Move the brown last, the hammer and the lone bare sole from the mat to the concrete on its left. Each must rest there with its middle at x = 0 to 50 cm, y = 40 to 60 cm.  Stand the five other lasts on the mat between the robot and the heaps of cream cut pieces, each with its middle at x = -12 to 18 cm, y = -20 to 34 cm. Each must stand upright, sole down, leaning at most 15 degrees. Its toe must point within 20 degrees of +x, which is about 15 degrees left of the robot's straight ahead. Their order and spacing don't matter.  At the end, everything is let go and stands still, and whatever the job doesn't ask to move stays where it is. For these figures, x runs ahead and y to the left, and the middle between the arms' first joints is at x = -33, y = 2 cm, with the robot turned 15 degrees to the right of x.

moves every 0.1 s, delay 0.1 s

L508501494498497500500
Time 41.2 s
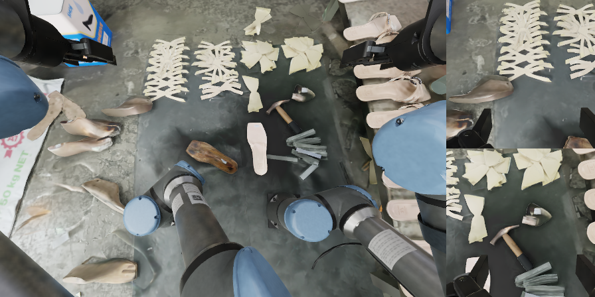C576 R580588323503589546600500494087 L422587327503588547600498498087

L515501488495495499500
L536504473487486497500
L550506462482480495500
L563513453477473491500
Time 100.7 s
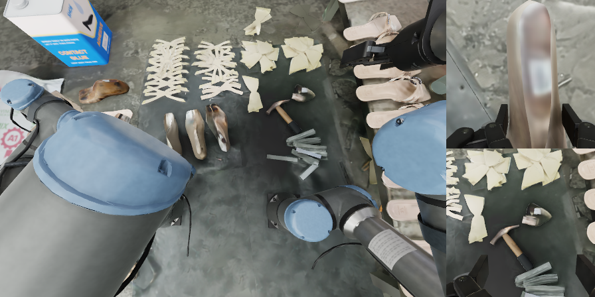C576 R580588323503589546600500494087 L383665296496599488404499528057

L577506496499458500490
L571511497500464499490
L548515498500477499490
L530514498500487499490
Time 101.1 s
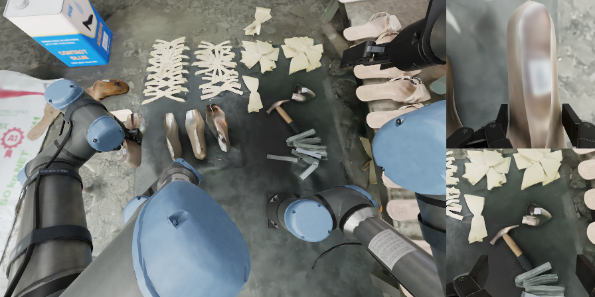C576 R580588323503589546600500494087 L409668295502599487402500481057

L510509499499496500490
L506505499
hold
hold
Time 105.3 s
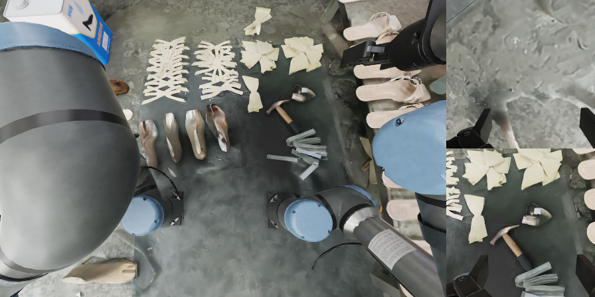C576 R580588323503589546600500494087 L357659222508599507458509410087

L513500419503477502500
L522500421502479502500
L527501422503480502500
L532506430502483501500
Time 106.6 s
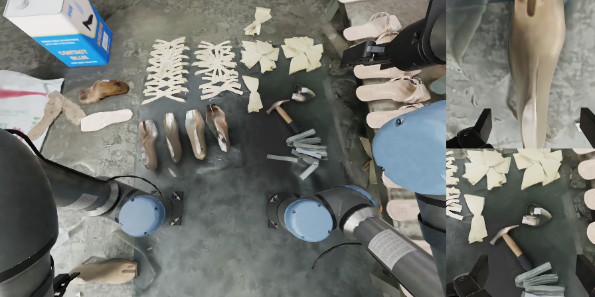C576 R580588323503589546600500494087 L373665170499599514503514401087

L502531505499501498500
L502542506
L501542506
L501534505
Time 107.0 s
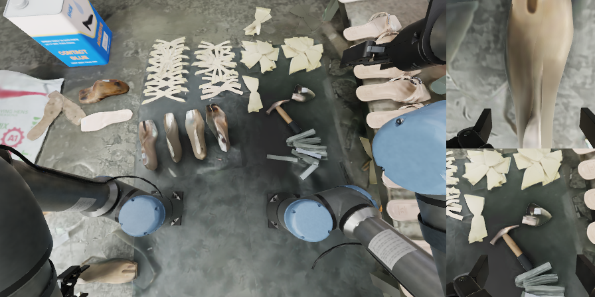C576 R580588323503589546600500494087 L374678172501599513503513401087

L500520503
L500513503
L500504501500500500480
L500502501500500500480
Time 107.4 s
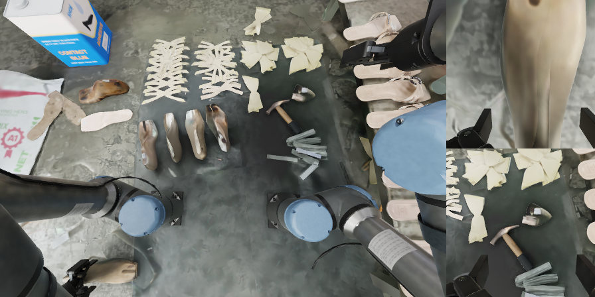C576 R580588323503589546600500494087 L374684173501599513503513401087

L500500500500500500460
L500499500500500500460
L500498500500500500460
L500497500500500500460
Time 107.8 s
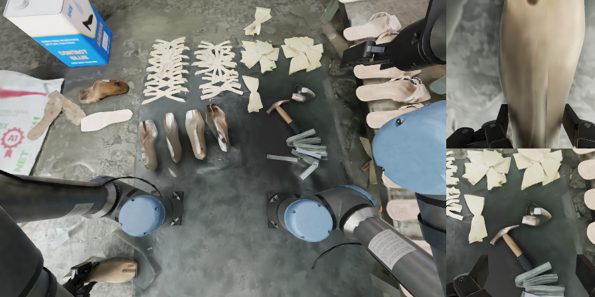C576 R580588323503589546600500494087 L374684173501599513503513401057

L500497499500500500460
L500498498500500500460
hold
hold
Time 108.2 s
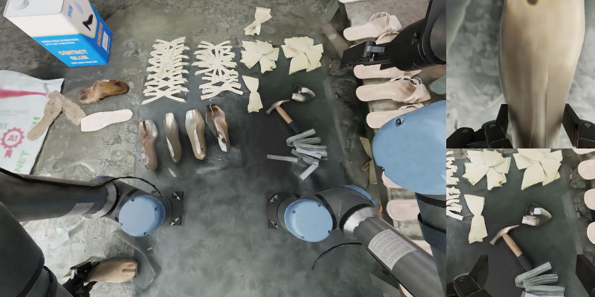C576 R580588323503589546600500494087 L374683173501599514503514401057

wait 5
L499495501
L499489501
L498473505
L497462508
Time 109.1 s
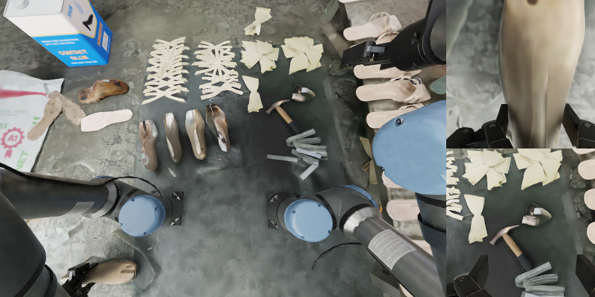C576 R580588323503589546600500494087 L374681173501599514503514401057

L493452519499505500490
L491451528500510500490
L486453545500519500490
L483457555500524500490
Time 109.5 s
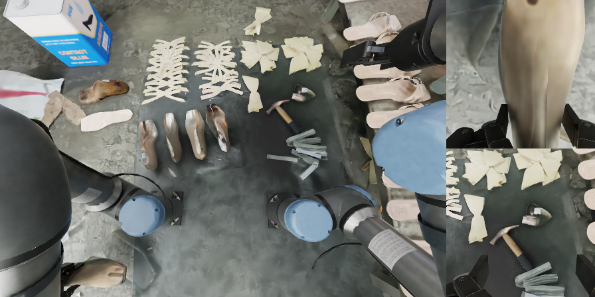C576 R580588323503589546600500494087 L371662183503599514492514401057

L478467568499530500490
L477475572500531500490
L478485577500534500490
L479490577500534501490
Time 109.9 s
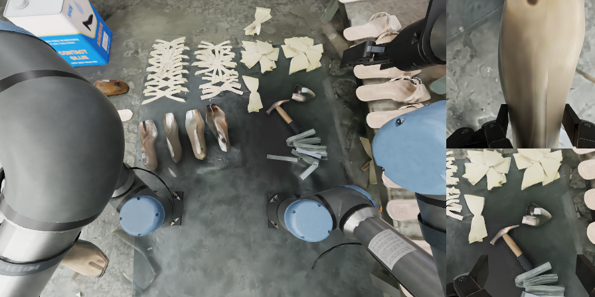C576 R580588323503589546600500494087 L364653205507599512459514410057

L488495579500536501490
L495498580500537500490
L507499581500538500490
L513500580500539500490
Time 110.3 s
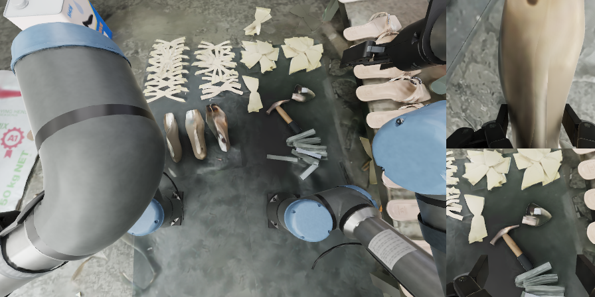C576 R580588323503589546600500494087 L360651234511599508423513437057

L523500578500540500490
L528501577500541499490
L534501574500541500490
L538500572500541500490
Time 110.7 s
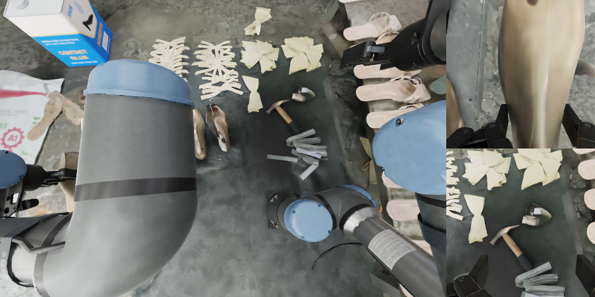C576 R580588323503589546600500494087 L368651263513599501402513483057

L543500569500542500490
L547500567500543499490
L552500562500543500490
L556500559500543500490
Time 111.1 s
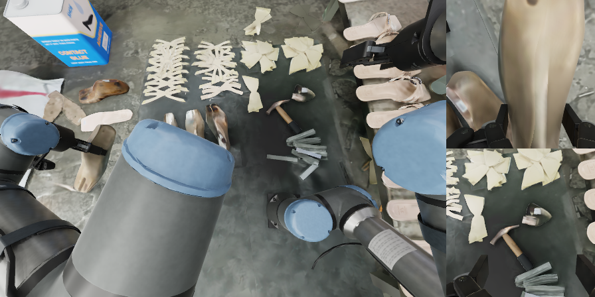C576 R580588323503589546600500494087 L384651288512599494407514535057

L561500553500543500490
L563500550500543500490
L567500544500542500490
L570500541500542500490
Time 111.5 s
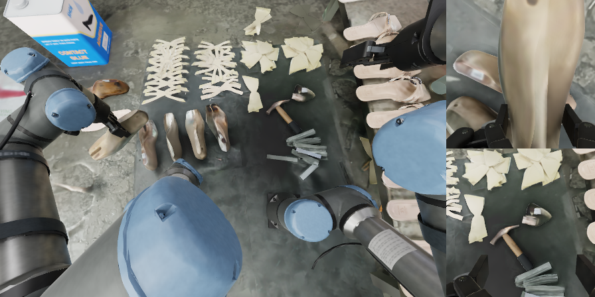C576 R580588323503589546600500494087 L407651307508599489440514579057

L573500535500542500490
L575500531500542500490
L578500524500541500490
L579500519500541500490
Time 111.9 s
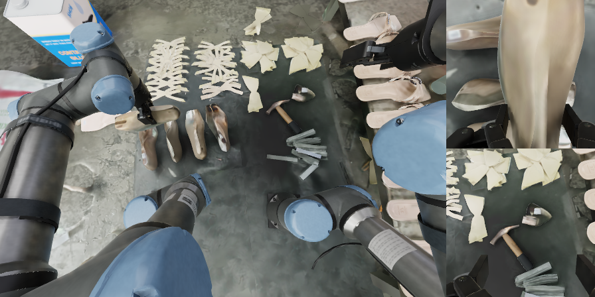C576 R580588323503589546600500494087 L437651321500599486495514599057

L580500512500540500490
L580500508500539500490
L581500501500538500490
L581500497500537500490
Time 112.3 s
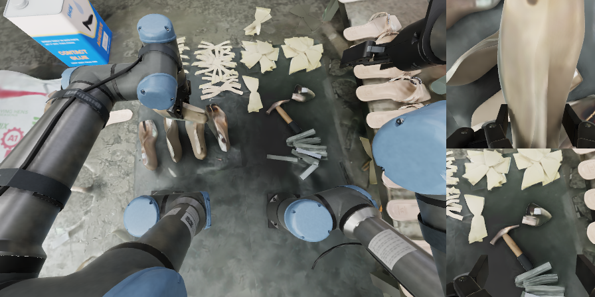C576 R580588323503589546600500494087 L463651324495599488538513592057

L580501489500536500490
L579501485500535500490
L578504476500534500490
L576506473500533500490
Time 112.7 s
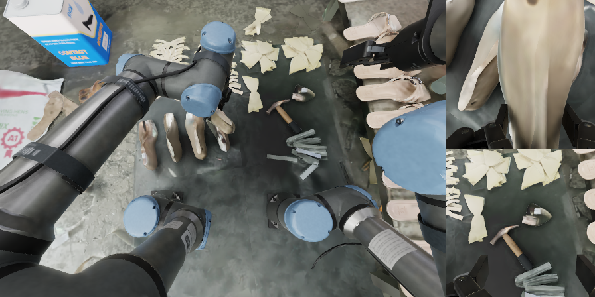C576 R580588323503589546600500494087 L492651320490599491574513565057

L569517470499530500490
L562525472500527500490
L545536478500519500490
L532541484500513500490
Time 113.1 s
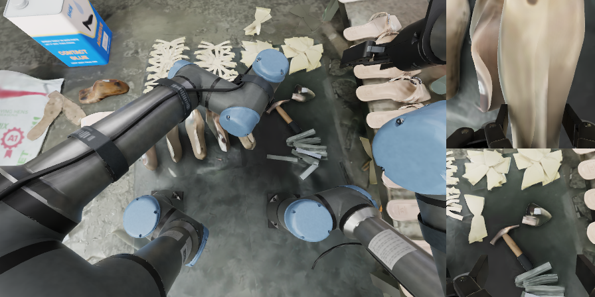C576 R580588323503589546600500494087 L519659309488599496594513531057

L515536491499505501490
L508526494
L501512498
L500506498
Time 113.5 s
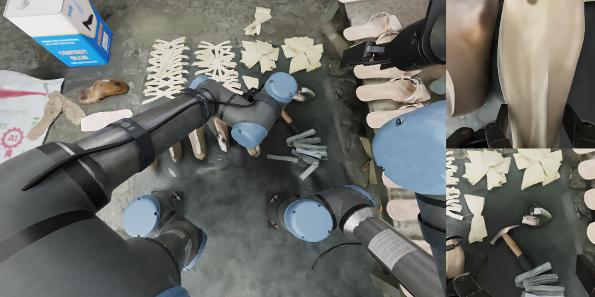C576 R580588323503589546600500494087 L523669307487599496595514527057

hold
hold
hold
hold
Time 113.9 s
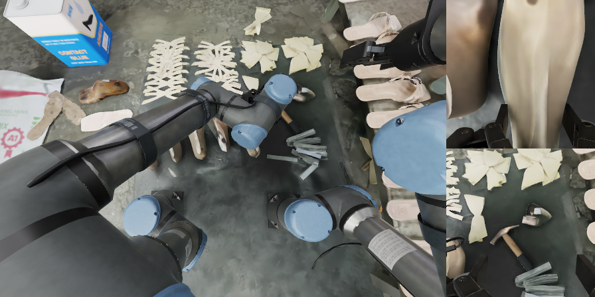C576 R580588323503589546600500494087 L523670306487599496595514527057

L500505500
L500510500
L500520500
L500526500
L500527500
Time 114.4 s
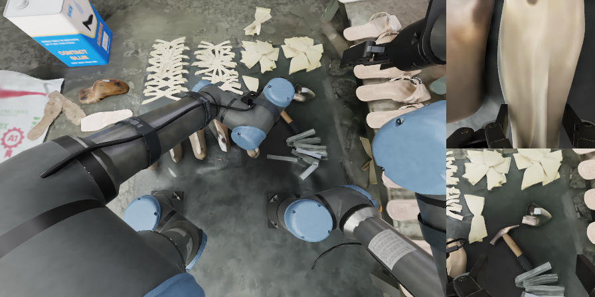C576 R580588323503589546600500494087 L523674306487599496595514527057

L500522500
L500514500
L500508500
L500503500
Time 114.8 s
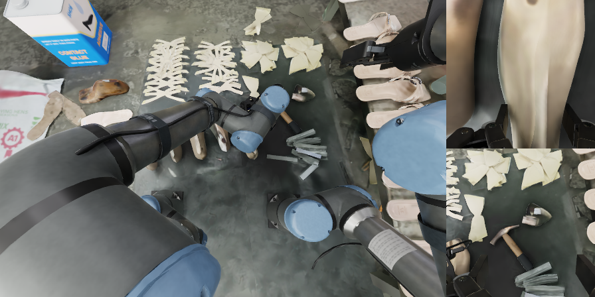C576 R580588323503589546600500494087 L523682306487599496595514527057

hold
L500501500500501500520
L500500500500501500520
L500500500500500500520
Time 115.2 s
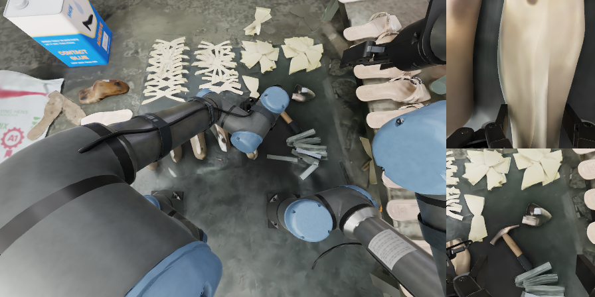C576 R580588323503589546600500494087 L523682306487599496596514526061

L500500500500500500515
hold
hold
hold
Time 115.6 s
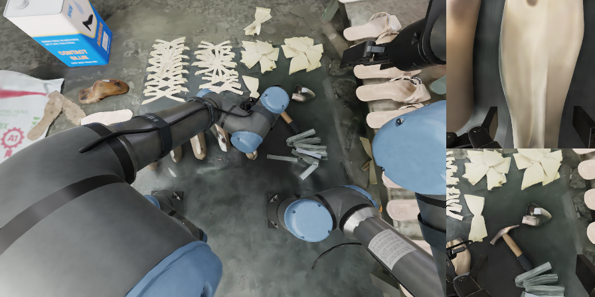C576 R580588323503589546600500494087 L523682306487599496596514526077

hold
R499500494 L501492501
R498500489 L503485502
R495500476 L513468510501497499500
R494500467 L521457517501495498500
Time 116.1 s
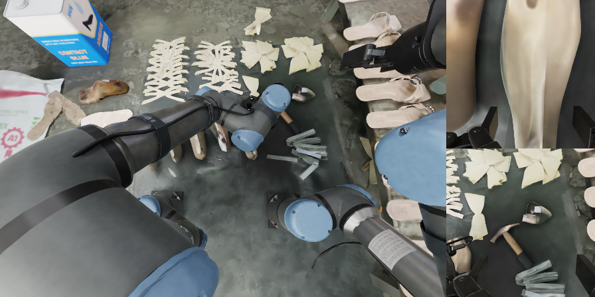C576 R579588321503589546600500494087 L524679307486599496595514526077

R494500468 L537457530502492497500
R496500475 L546466537502490496500
R498501488 L555482545502487495508
R499501495 L556491546502486495508
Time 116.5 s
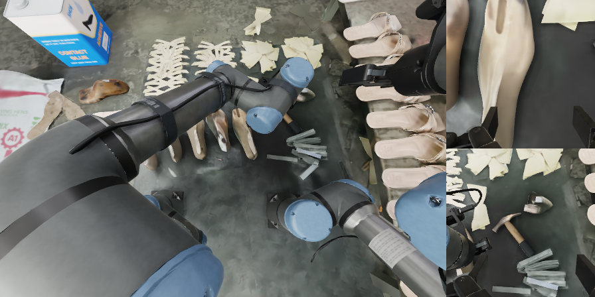C576 R577588310503589546600500494087 L540664320492600497592509539077

L557506546502486495511
L555514544503487495500
L546530538502489496500
L539539532502491497500
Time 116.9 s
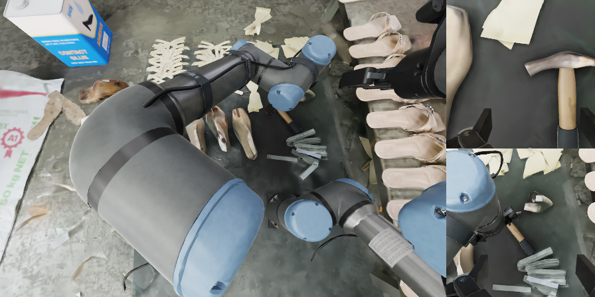C576 R577588310503589546600500494087 L558667334498600499585502552088

L524539519500495499500
L514530511
L504515503
L502506501
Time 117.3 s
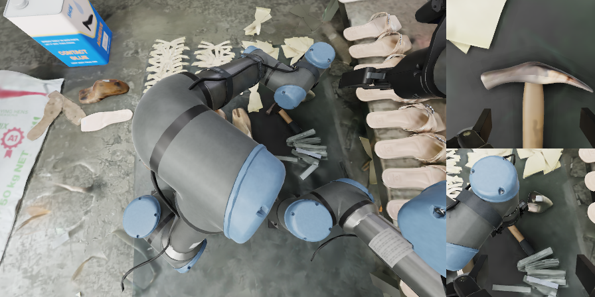C576 R577588310503589546600500494087 L566679341499600500582501558088

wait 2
L501503499
L501507498
L501514497501501499475
L500519497500501499475
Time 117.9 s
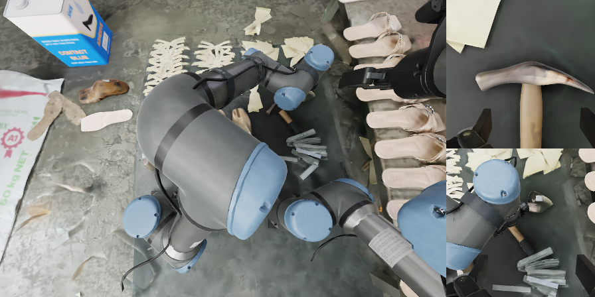C576 R577588310503589546600500494087 L567681341500600500582500557088

L500516498500501499465
L500511499500500500481
L499505499500499500472
L499504499500499501481
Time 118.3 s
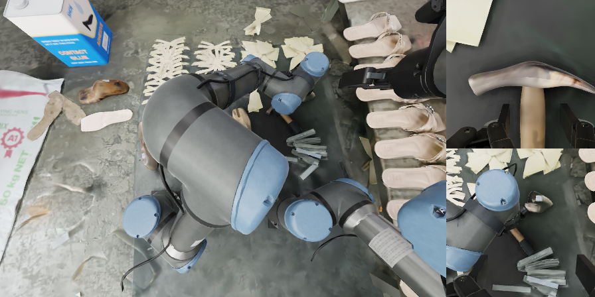C576 R577588310503589546600500494087 L567686340501600501582499557052

L499501499500499501460
L499500500500500501463
L500499501500500500466
L500499501500500500473
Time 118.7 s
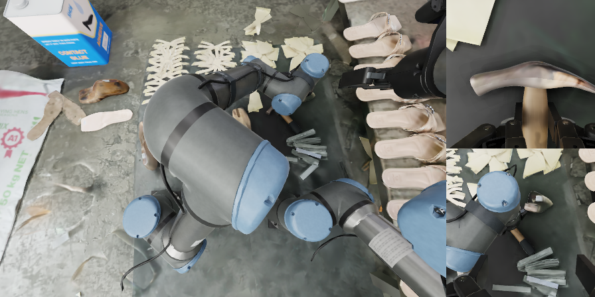C576 R577588310503589546600500494087 L567686340500600500582500558027

L500499501500500500473
L500499501500500500473
L497491504
L493483506
L478464513500498500490
L466451517500496499490
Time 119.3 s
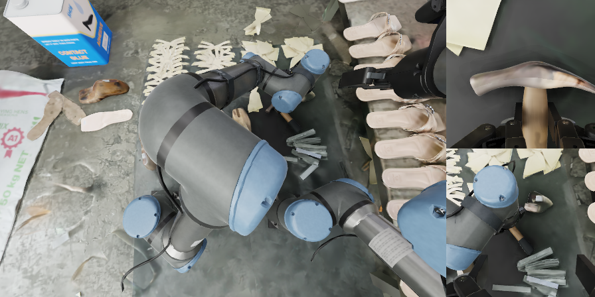C576 R577588310503589546600500494087 L564681342500600500582500558027

L447448520500492499490
L437456517500488500490
L425469514500485500490
L422477512500484500490
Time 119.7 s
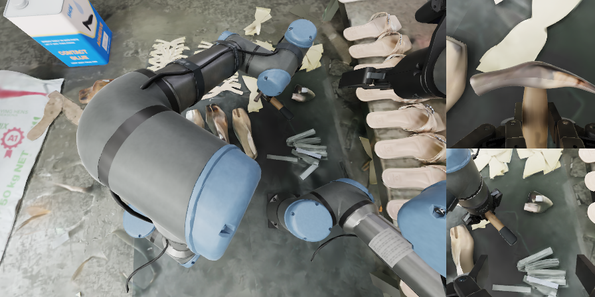C576 R577588310503589546600500494087 L543664349500600500573500568027

L418488507500483500490
L419492504500482500490
L418497497500481500490
L418497493500480500490
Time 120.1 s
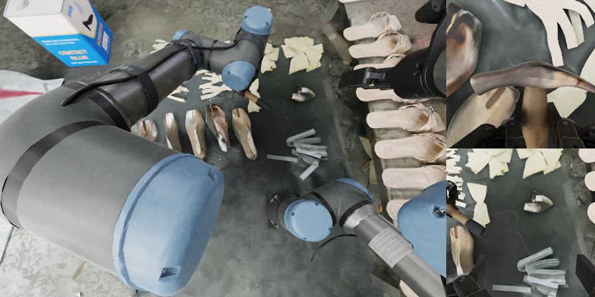C576 R577588310503589546600500494087 L516661351500600500559500581027

L418499487500479500490
L419499484500479500490
L420499479500479500490
L421499477500479500490
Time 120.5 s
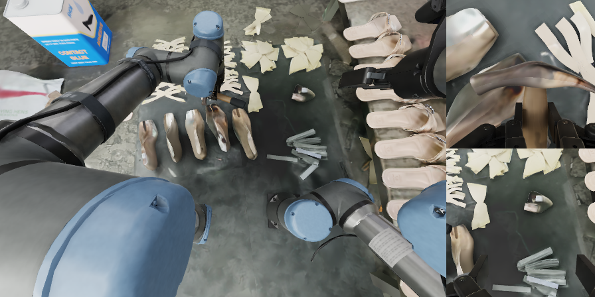C576 R577588310503589546600500494087 L483661345500600500532500595027

L421499473500479500490
L422500471501479500490
L424500467501478500490
L425500466500478500490
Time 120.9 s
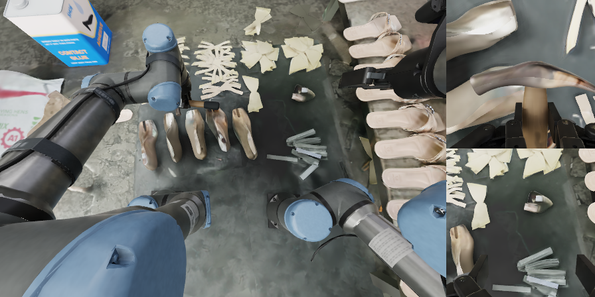C576 R577588310503589546600500494087 L458661337500600500509500600027

L425499465500478500490
L425500465500479500490
L425500465500479500490
L424500466499480500490
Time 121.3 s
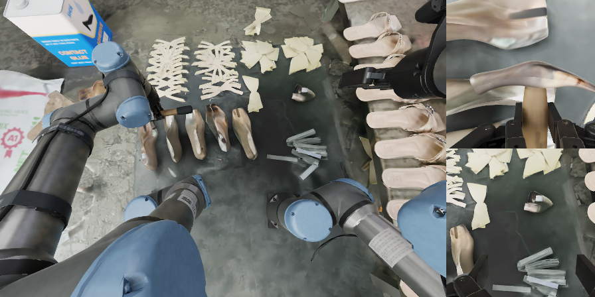C576 R577588310503589546600500494087 L430661324500600501481499598027

L424500468500480500490
L423501470500481500490
L423501472500481500490
L422500473500482500490
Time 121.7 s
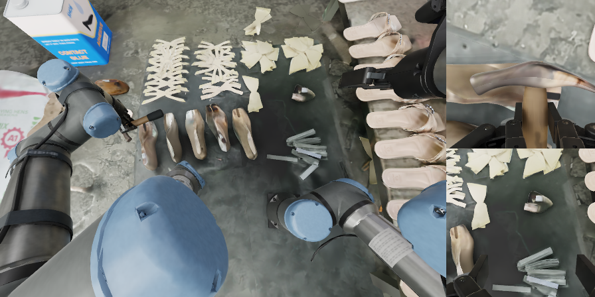C576 R577588310503589546600500494087 L402661313500600500457500590027

L422501472500483500490
L423504470500483500490
L432517471500485500490
L439528473500487500490
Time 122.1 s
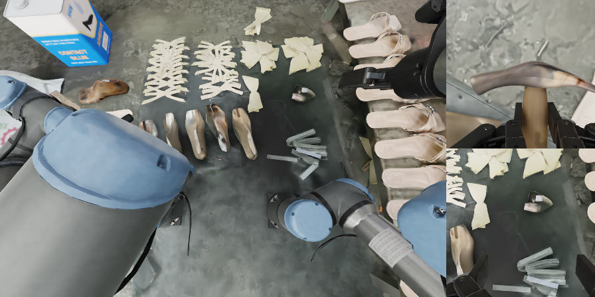C576 R577588310503589546600500494087 L373662303500600500439500579027

L461533481500493500490
L478530489500496499490
L494518496
L497508498
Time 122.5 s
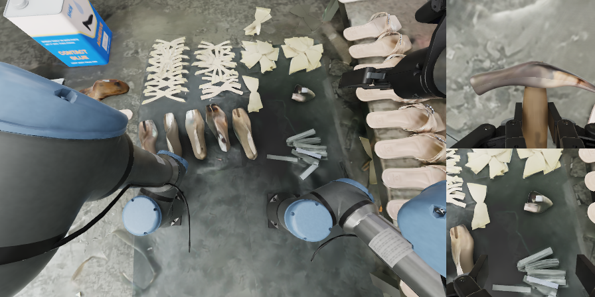C576 R577588310503589546600500494087 L359673297500600501431500573027

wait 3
L501505500
L501510500
L501521500
L501527499499500500490
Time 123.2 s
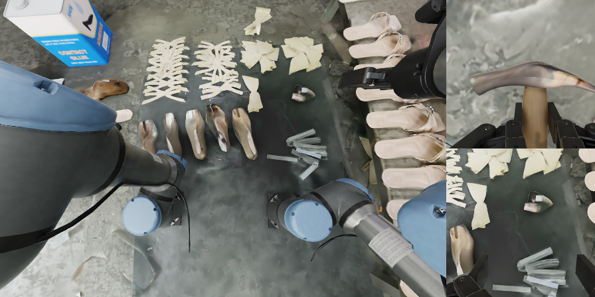C576 R577588310503589546600500494087 L359676297500600501431500573027

L502528499
L501523499
L501514500
L501509500
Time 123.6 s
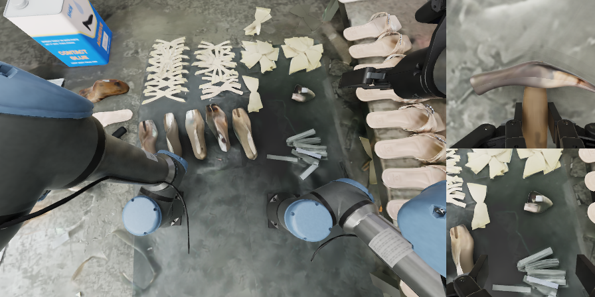C576 R577588310503589546600500494087 L359684297500600500431500573027

L501504500
L501503500
L501500500500500500520
L501500500500500500520
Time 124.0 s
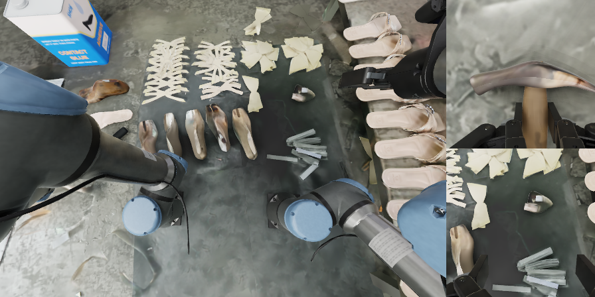C576 R577588310503589546600500494087 L359686297500600500431500573027

L501500500500500500520
L500500500500500500514
hold
hold
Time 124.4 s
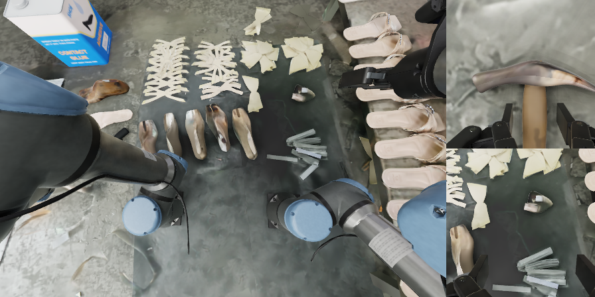C576 R577588310503589546600500494087 L359686297500600500431500573047

hold
L500491500
L500481500
L499456500
L499438500
L499424500
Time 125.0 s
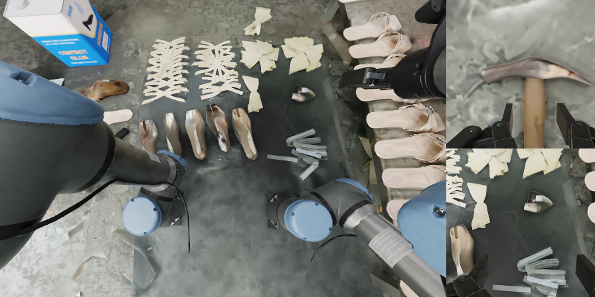C576 R577588310503589546600500494087 L360673296501600500431501573047

L499424500
L498440500
L499457500
L499481500
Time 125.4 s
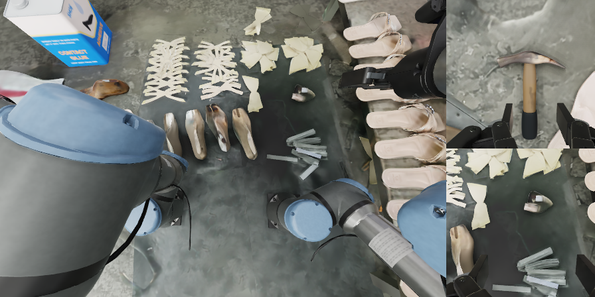C576 R577588310503589546600500494087 L360652297501600500431501573047

L499491500
hold
hold
L499500510500503501500
L499501521500506501500
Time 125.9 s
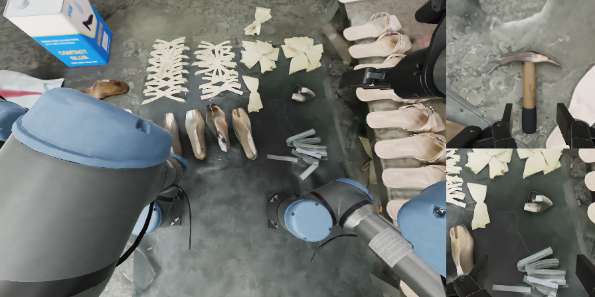C576 R577588310503589546600500494087 L360648297500600500431500573047

L500507547500517500500
L501513565500524500500
L501529575500531500517
L501540571500531500517
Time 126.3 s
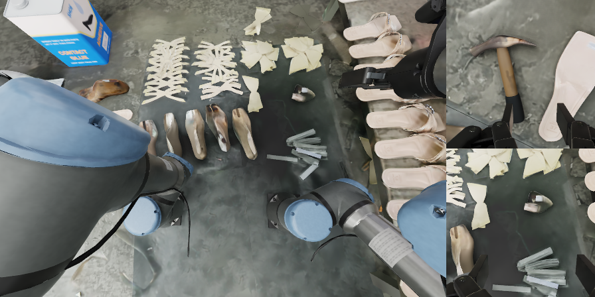C576 R577588310503589546600500494087 L360651314500600500449500586047

L500558555500524500539
L501566542500516500526
L501559521500507500524
L502545511499504499511
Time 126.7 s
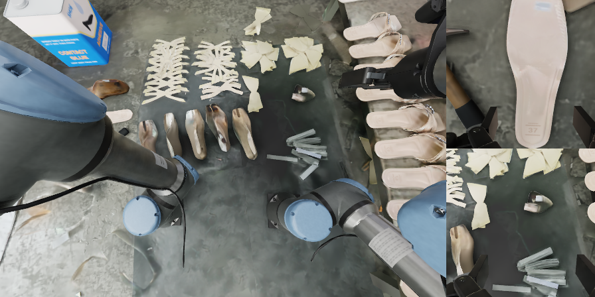C576 R577588310503589546600500494087 L360671334499600500475500597082

L501522502
L501511501
hold
hold
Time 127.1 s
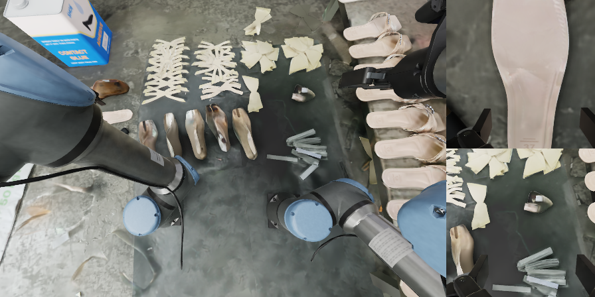C576 R577588310503589546600500494087 L360680335500600500477500597088

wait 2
L501504499
L501508499
L501516499
L500522499500499500500
L500523499
